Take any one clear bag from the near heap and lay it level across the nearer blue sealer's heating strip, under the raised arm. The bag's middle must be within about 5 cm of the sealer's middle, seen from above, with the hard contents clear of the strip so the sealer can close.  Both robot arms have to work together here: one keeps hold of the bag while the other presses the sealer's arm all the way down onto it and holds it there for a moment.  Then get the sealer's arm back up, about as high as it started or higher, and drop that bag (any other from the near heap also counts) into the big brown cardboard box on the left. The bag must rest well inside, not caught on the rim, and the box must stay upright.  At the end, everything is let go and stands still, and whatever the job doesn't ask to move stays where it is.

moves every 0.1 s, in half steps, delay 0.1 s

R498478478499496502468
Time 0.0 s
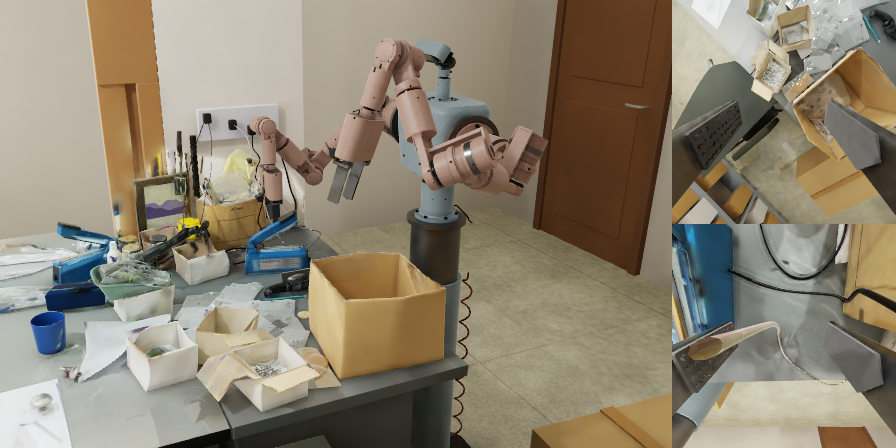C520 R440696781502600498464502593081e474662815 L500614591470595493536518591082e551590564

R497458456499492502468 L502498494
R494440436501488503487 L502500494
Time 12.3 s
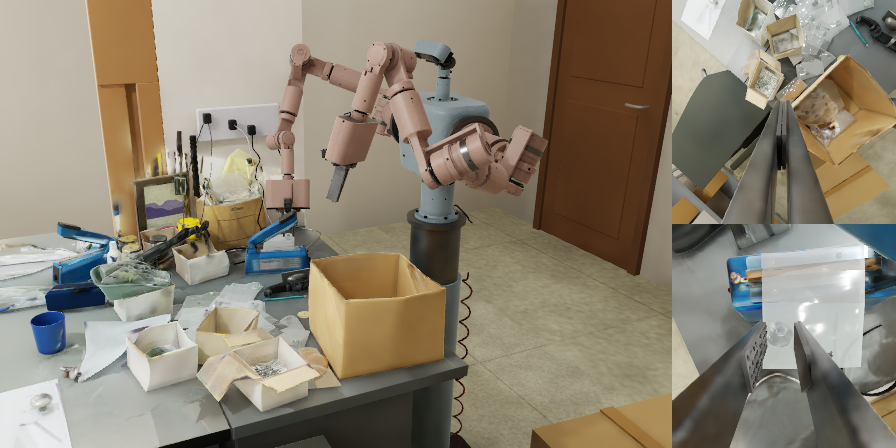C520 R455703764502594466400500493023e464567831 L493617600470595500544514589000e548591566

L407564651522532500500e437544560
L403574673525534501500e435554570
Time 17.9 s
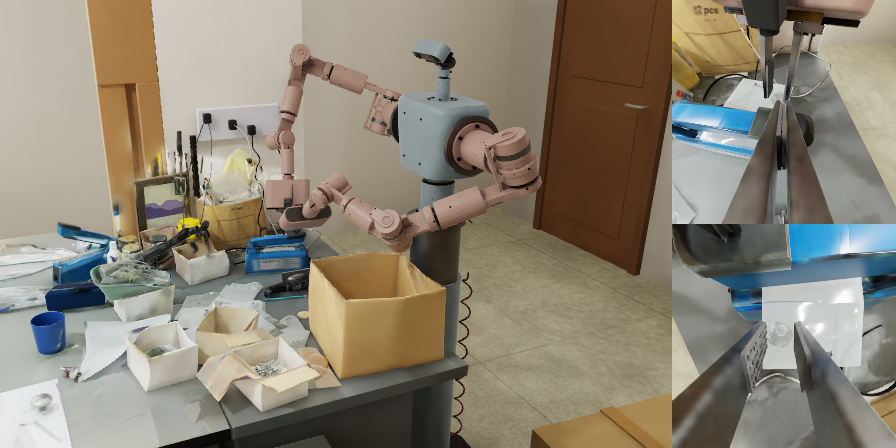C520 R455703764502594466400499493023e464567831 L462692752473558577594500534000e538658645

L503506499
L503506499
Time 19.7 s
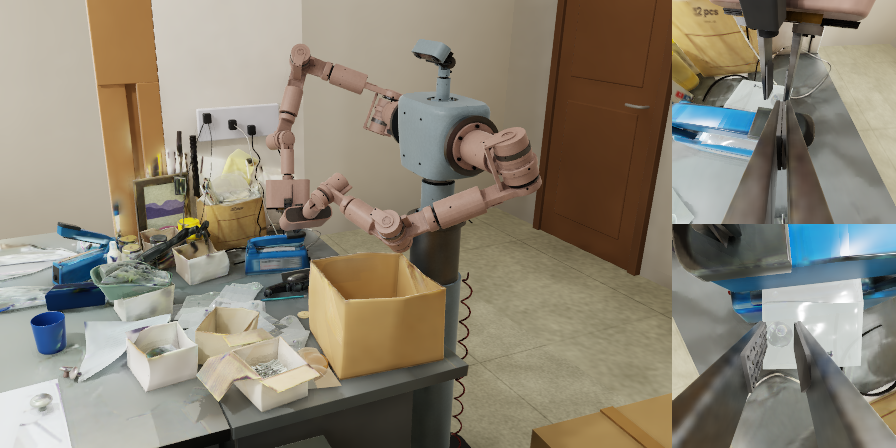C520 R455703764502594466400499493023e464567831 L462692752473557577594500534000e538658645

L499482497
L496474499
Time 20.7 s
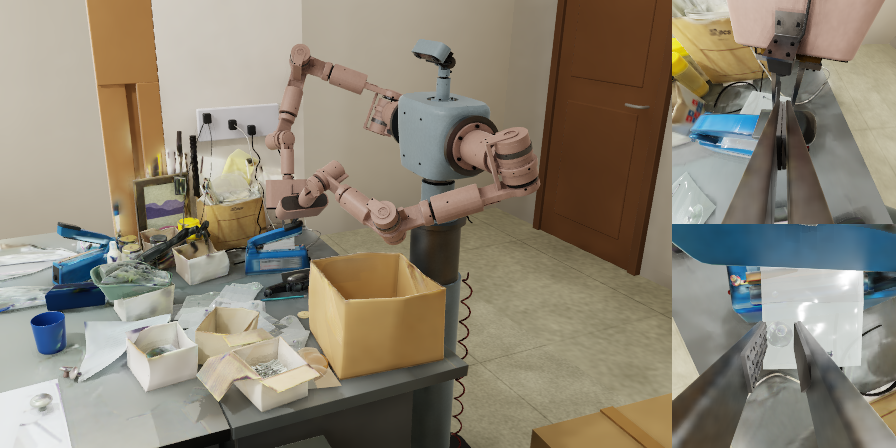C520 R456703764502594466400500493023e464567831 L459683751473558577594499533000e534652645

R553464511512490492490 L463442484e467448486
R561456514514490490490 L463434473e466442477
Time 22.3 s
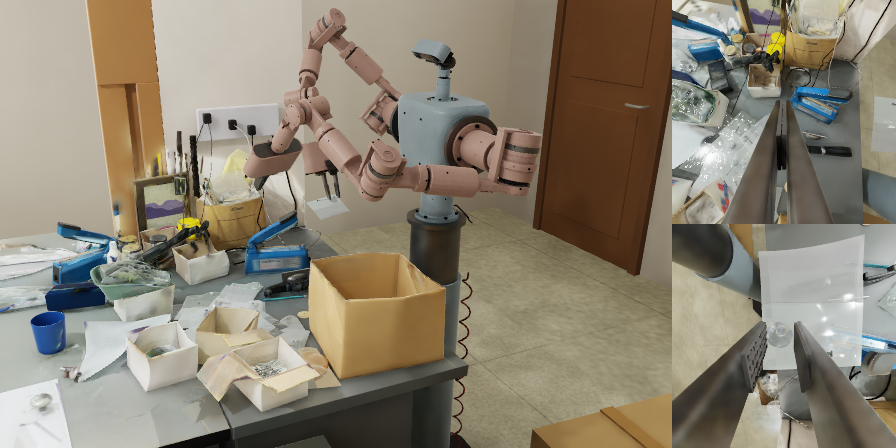C520 R494663747518597483408511463023e481541817 L438638697460574554579498562000e520612618

R498442409484488513490 L475436407491484495500
R499442412484488513490 L476434410491484496500
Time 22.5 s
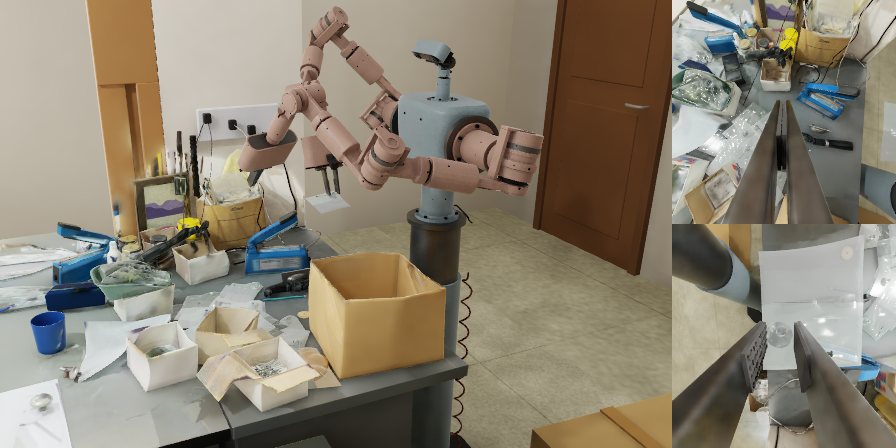C520 R494656737515596478409505458023e483540815 L435631687459577549575498566000e520604616

R499452429487490512490e504498484 L481448427493488497500
R496464447490494509490e497502490 L485460448495492496500
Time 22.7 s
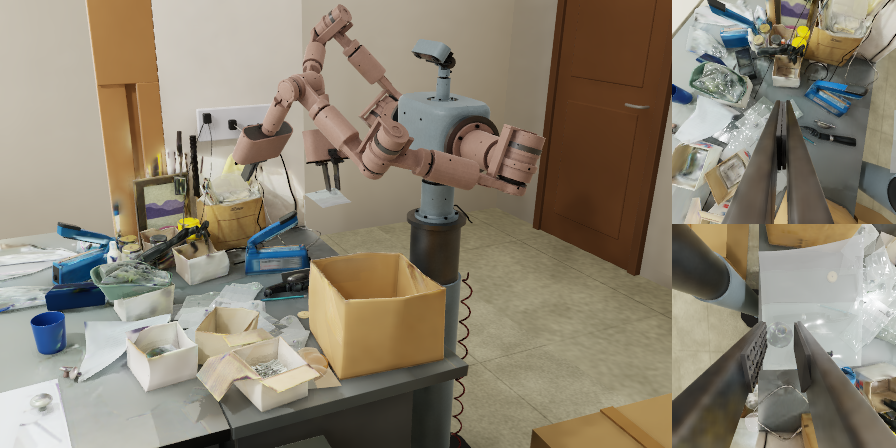C520 R495652730513596474411500455023e484538813 L433627679458579545572499570000e520599615

R495482473494498504490 L493478472496496499500
R496496494 L500492494
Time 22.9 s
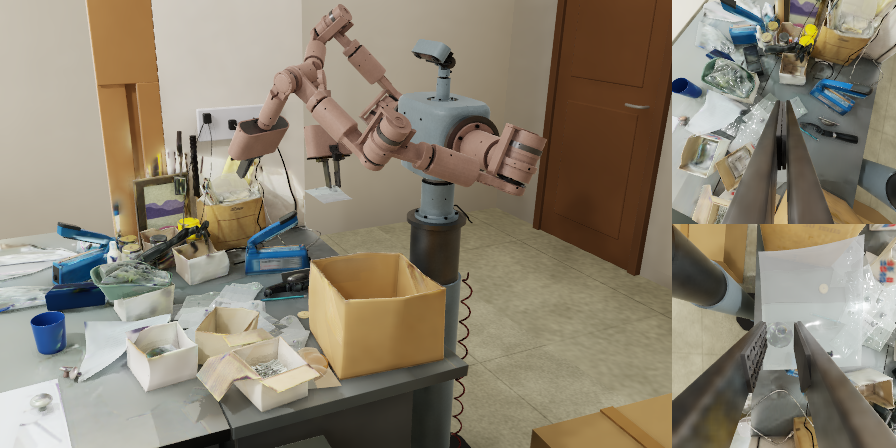C520 R495648724511595470412495452023e484538812 L431623673458580542569499572000e521594616

R496500500
R496500500
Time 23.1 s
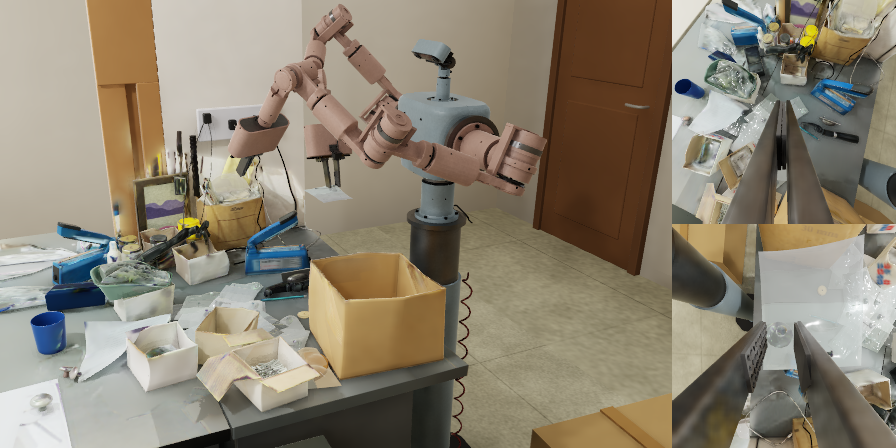C520 R495647723511595470412495452023e484538812 L431621672457580541569500572000e521593616

R493498502
R493498502
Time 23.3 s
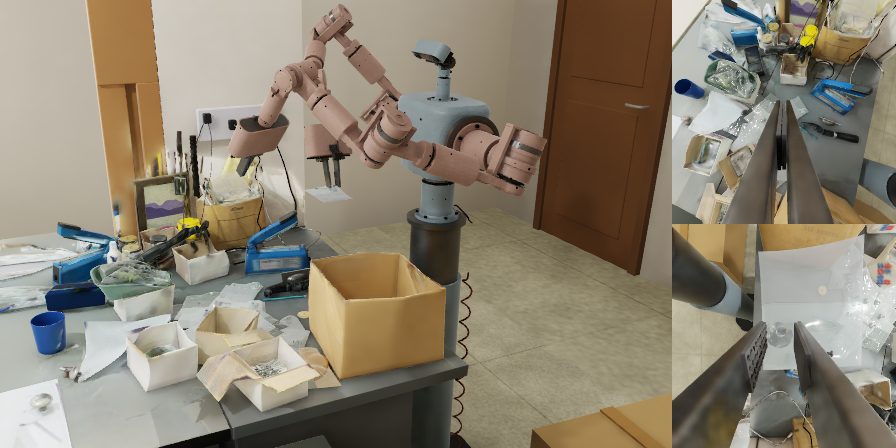C520 R495647723511595470412495452023e484538812 L431621672457580541569500572000e521593616

hold
hold
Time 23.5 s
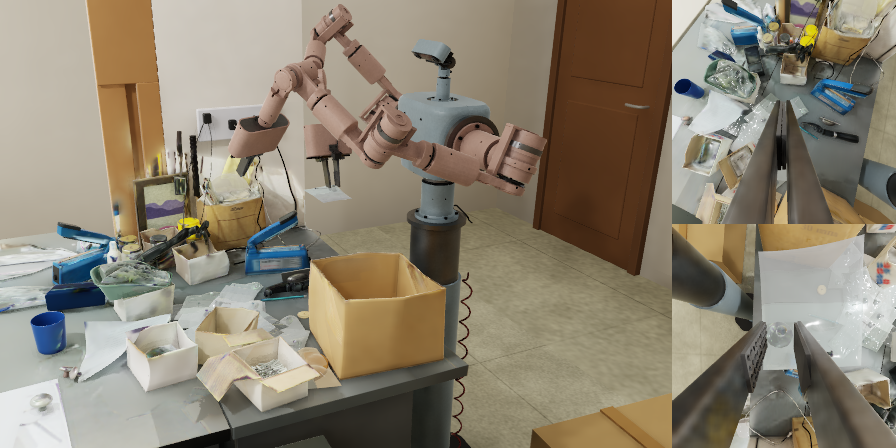C520 R494647723510595470412494452023e484538812 L431621672457580541569500572000e521593616

hold
hold
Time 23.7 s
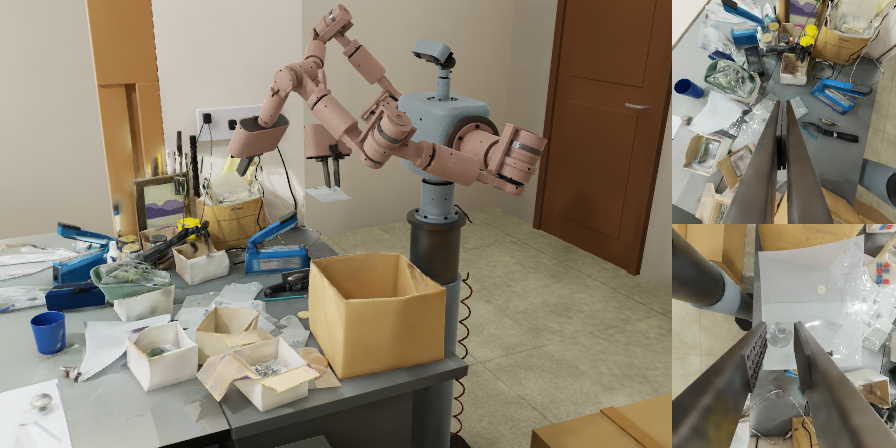C520 R494647723510595470412494452023e484539812 L431621672457580541569500572000e521593616

R497504484499498502490e494506487
R494512442495496502490e478522456
R497524388489494502490e461548417
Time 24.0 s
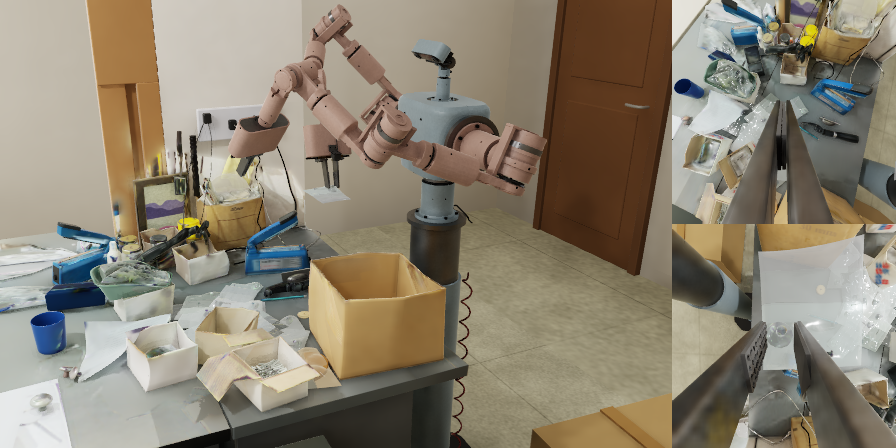C520 R494647723510595470412494452023e483539811 L431621672457580541569500572000e521593616

R508536336483492500490e449576385
R531544296478490496490e448606359
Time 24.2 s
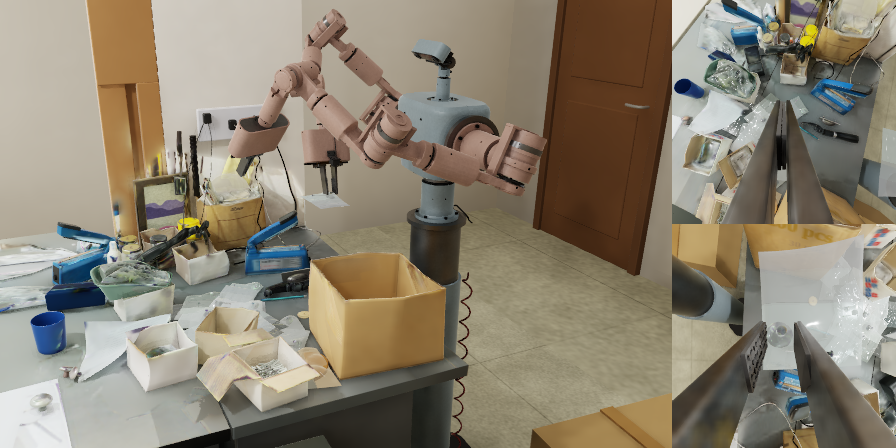C520 R493650707509593465413490451023e478546800 L431621672457580541569500572000e521593616

R561546273473494488490e459632348
R589542268469500480490e479650351
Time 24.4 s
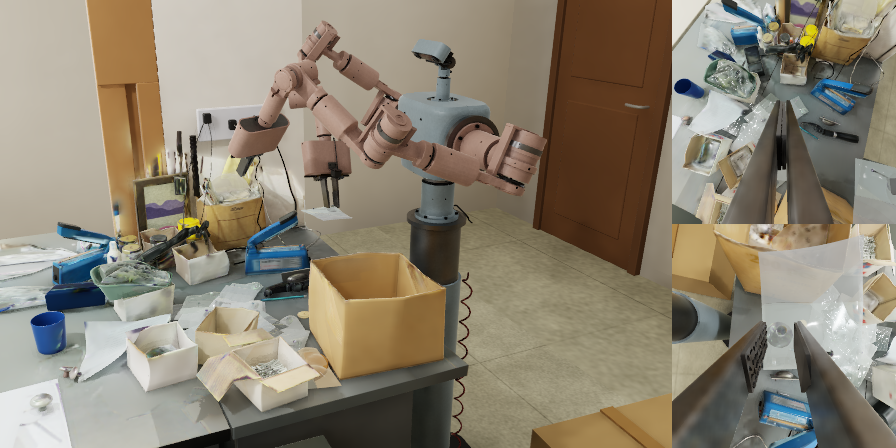C520 R496654685512589457414487450023e473557786 L431621672457580541569500572000e521593616

R601534286471506474490e502652364
R606524309474508471490e521648380
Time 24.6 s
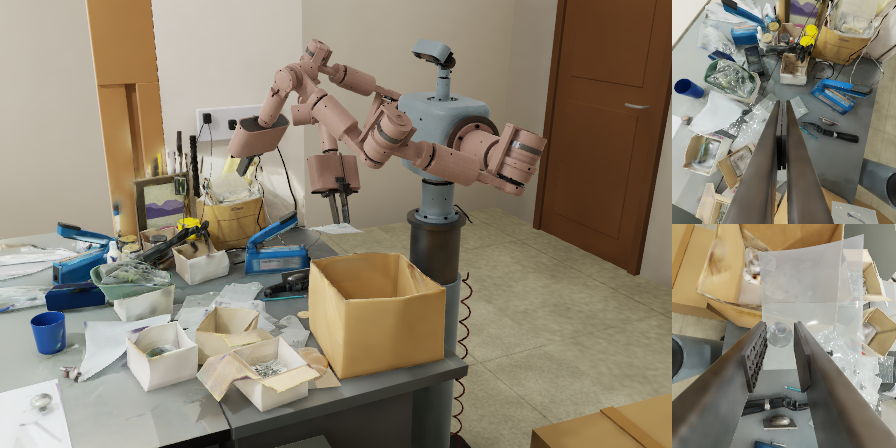C520 R504657661517583447413488453023e472572772 L431621672457580541569500572000e521593616

R598518347479510471490e534628404
R578512388484512475490e534598432
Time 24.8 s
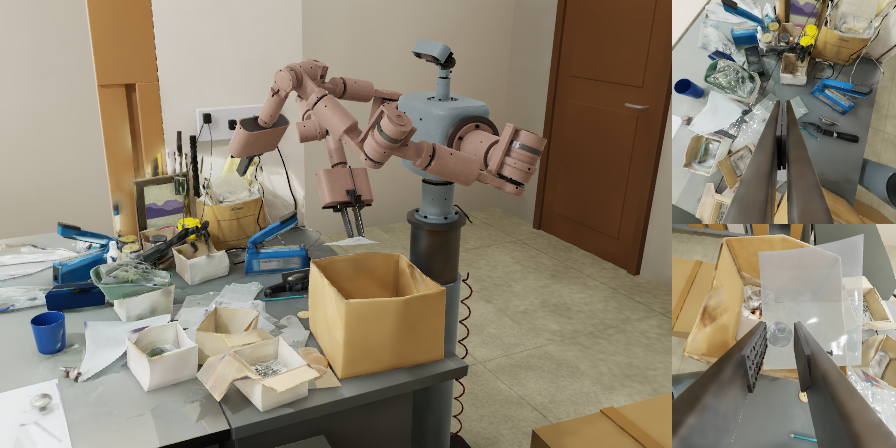C520 R513659643523576439410493457023e474586760 L431621672457580541569500572000e521593616

R550508435491508484490e525558460
R521504478498502493490e513522483
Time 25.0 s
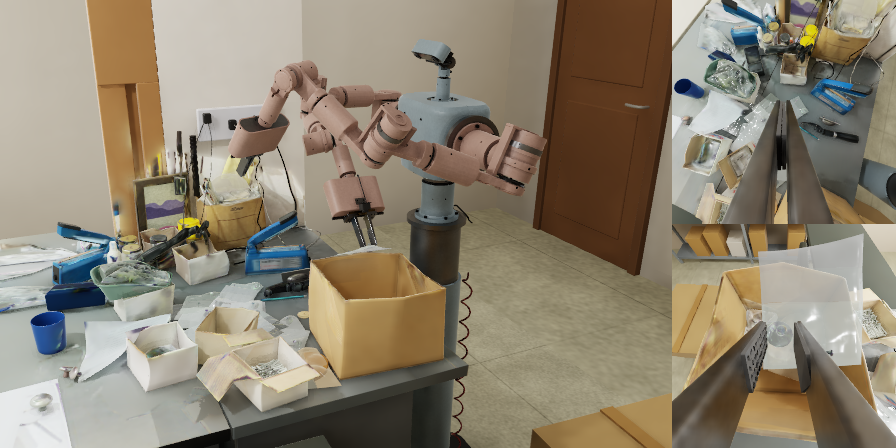C520 R520660633526570434408498461023e477594754 L431621672457580541569500572000e521593616

R507502494
hold
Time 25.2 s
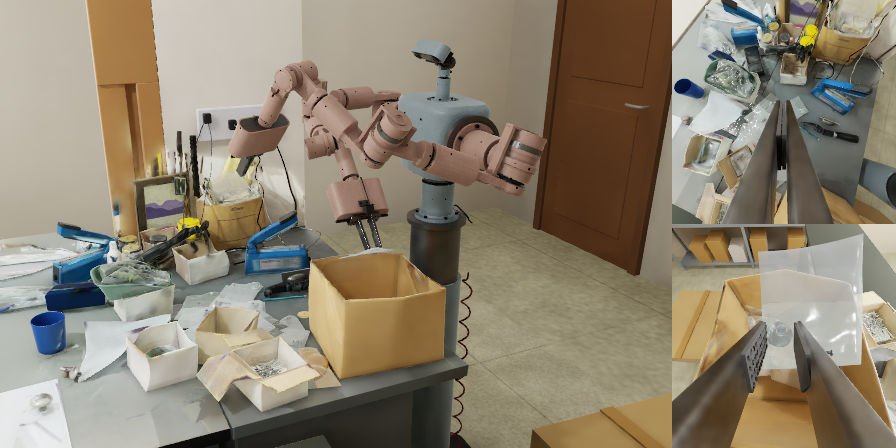C520 R522660631527569433408500462023e478596753 L431621672457580541569500572000e521593616

hold
hold
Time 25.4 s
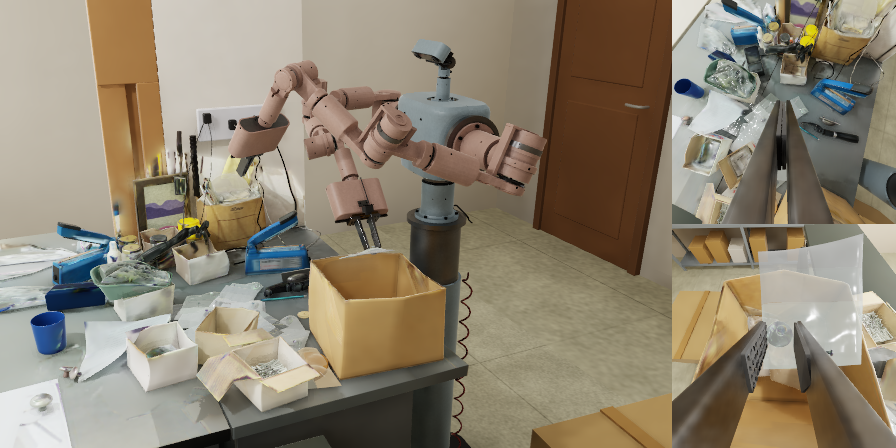C520 R521660630527569433407500462023e478596753 L431621672457580541569500572000e521593616

hold
R500500500500500500539
R500500500500498500539
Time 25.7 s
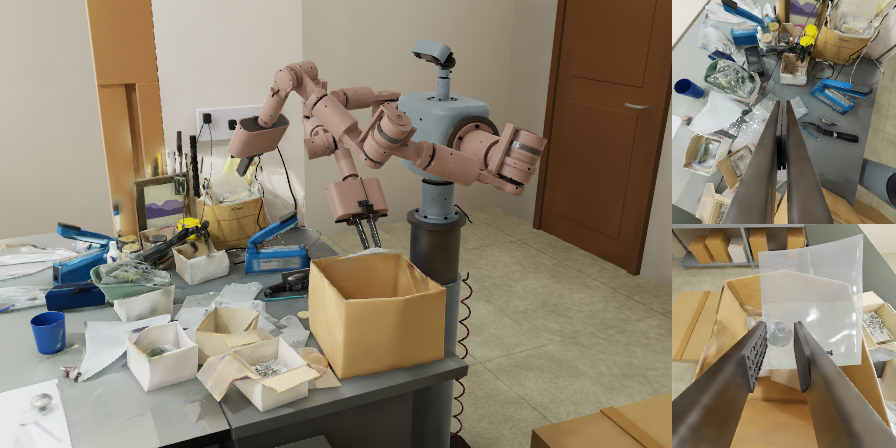C520 R522660630527569433407500462030e478597753 L431621672457580541569500572000e521593616

R500500500500500500524
hold
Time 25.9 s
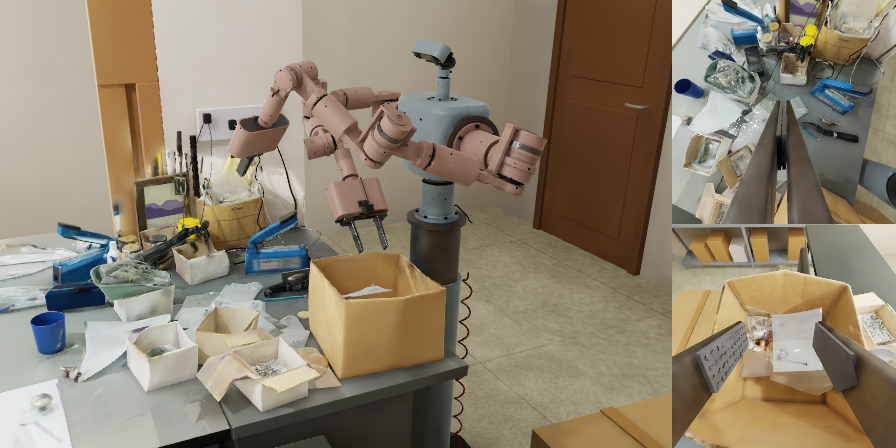C520 R522660630527569433408500462061e478597753 L431621672457580541569500572000e521593616

hold
hold
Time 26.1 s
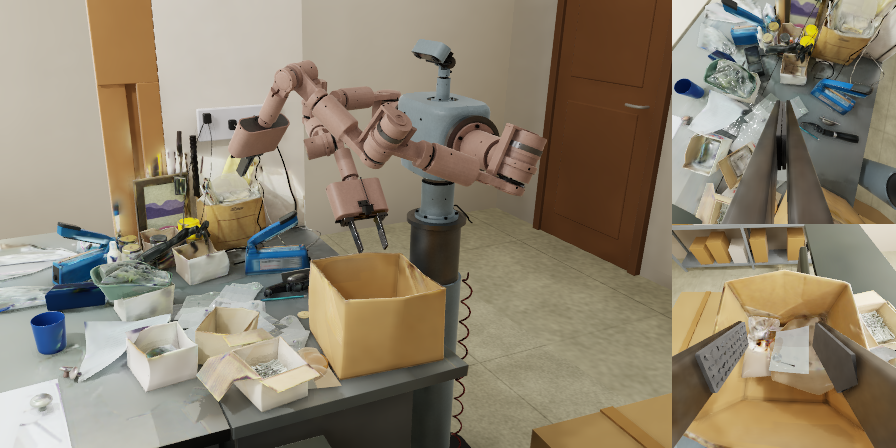C520 R522660630527569433407500462061e478597753 L431621672457580541569500572000e521593616

R494478517
R487458534
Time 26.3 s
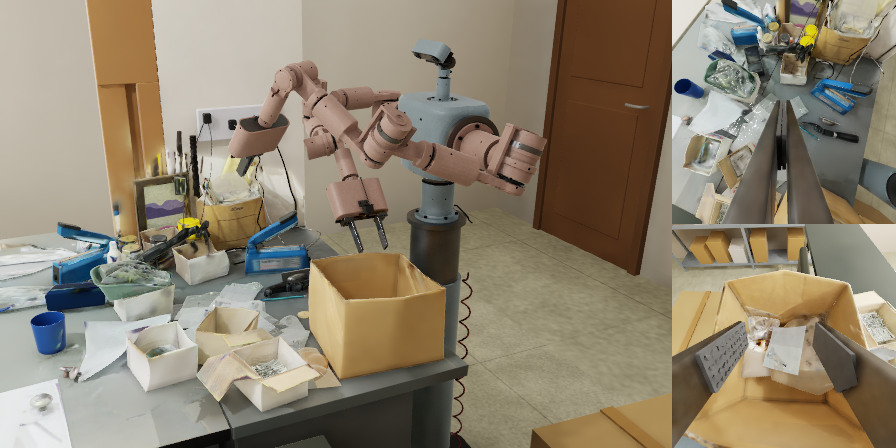C520 R522660631528569433408500462061e477596753 L431621672457580541569500572000e521593616

R478442547
R477434551
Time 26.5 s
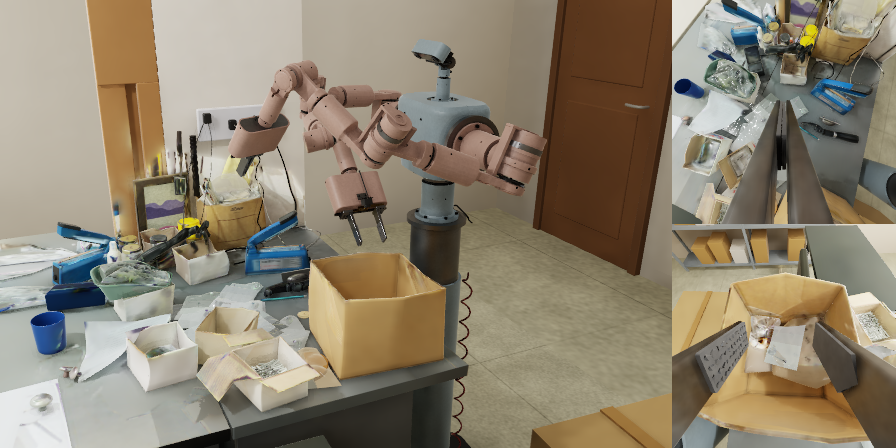C520 R521655635528569433408500462061e475592757 L431621672457580541569500572000e521593616

R476436547
R478444543e477472545
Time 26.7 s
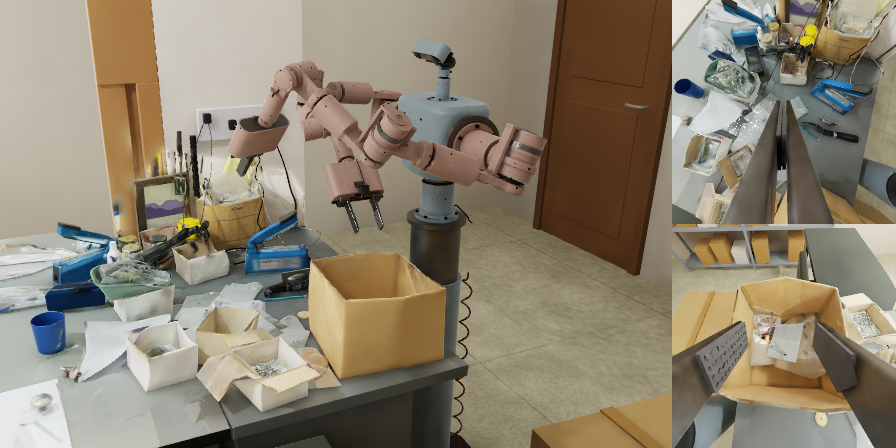C520 R519648640528569433408500462061e472587761 L431621672457580541569500572000e521593616

R487470523e486490525
R493490506
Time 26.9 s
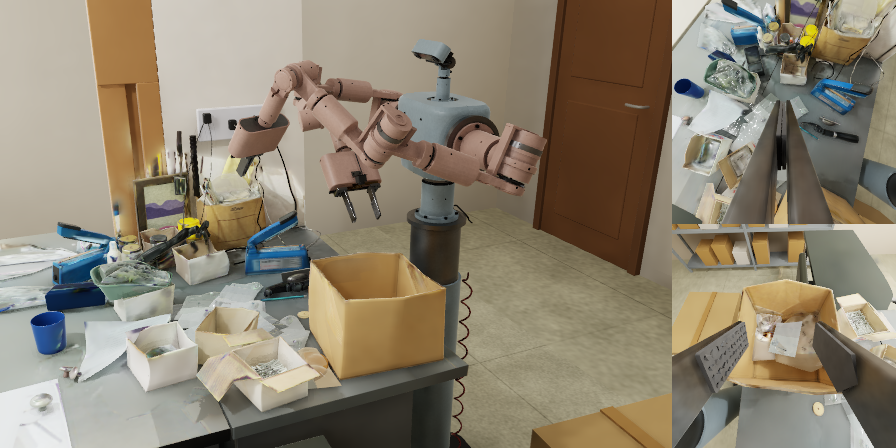C520 R517644644528569433408500462061e470585765 L431621672457580541569500572000e521593616

hold
hold
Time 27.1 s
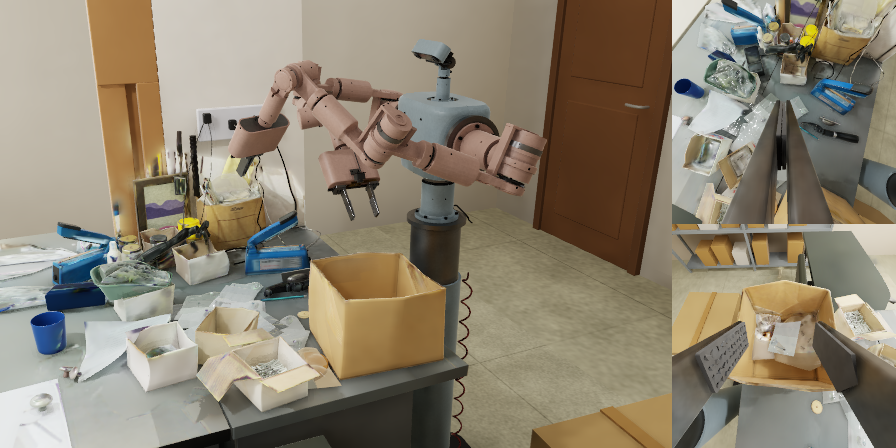C520 R517643644527569433408500462061e470585766 L431621672457580541569500572000e521593616

hold
hold
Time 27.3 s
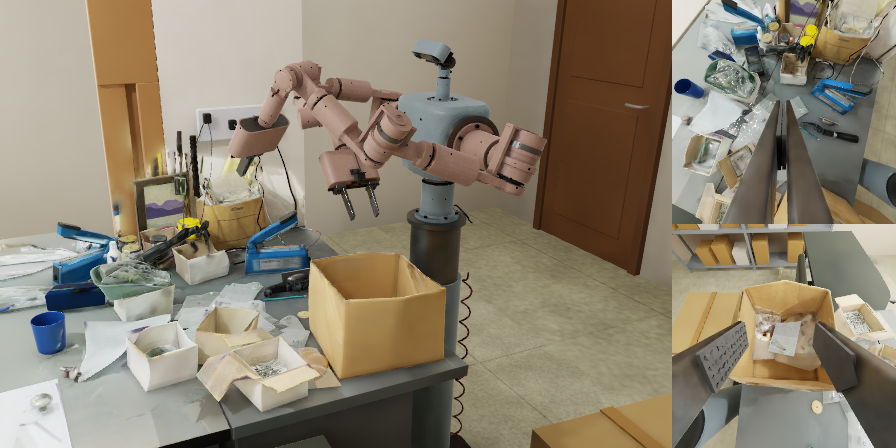C520 R517643644527569433408500462061e470585766 L431621672457580541569500572000e521593616

hold
hold
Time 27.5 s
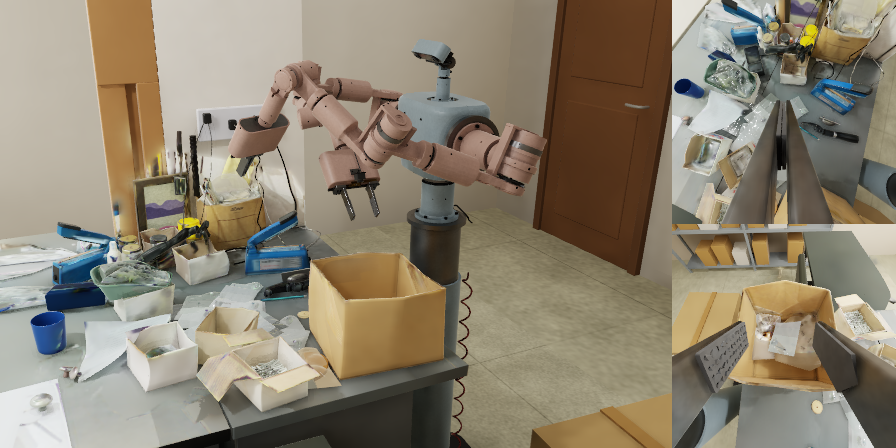C520 R517643644527569433408500462061e470585766 L431621672457580541569500572000e521593616

hold
hold
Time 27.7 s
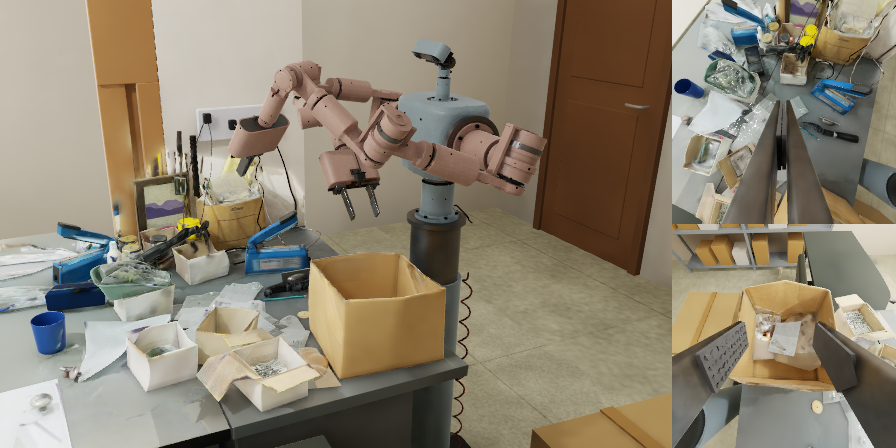C520 R517643644527569433408500462061e470585766 L431621672457580541569500572000e521593616

hold
hold
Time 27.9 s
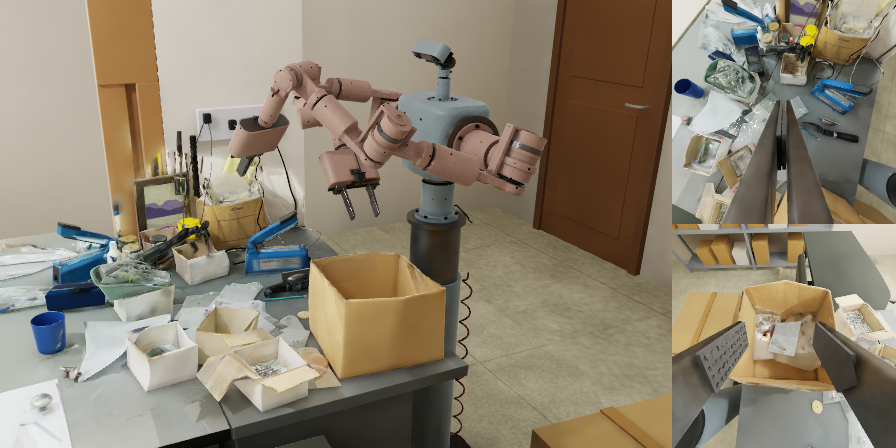C520 R517643644527569433408500462061e470585766 L431621672457580541569500572000e521593616

hold
hold
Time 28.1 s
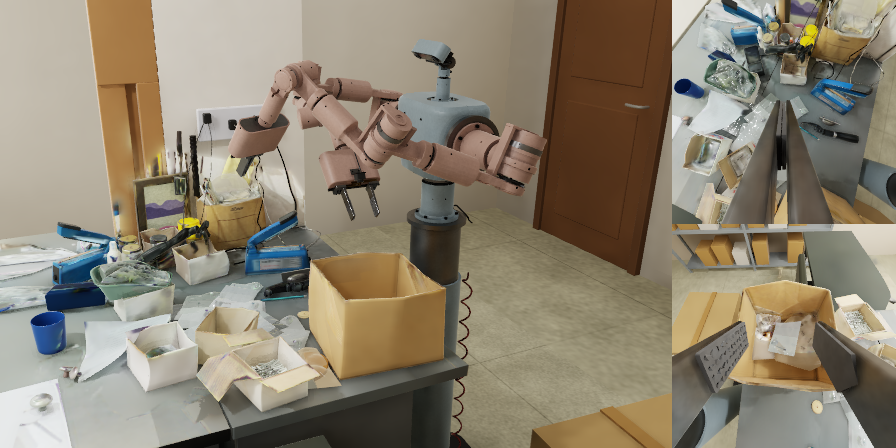C520 R517643644527569433408500462061e470585766 L431621672457580541569500572000e521593616

done
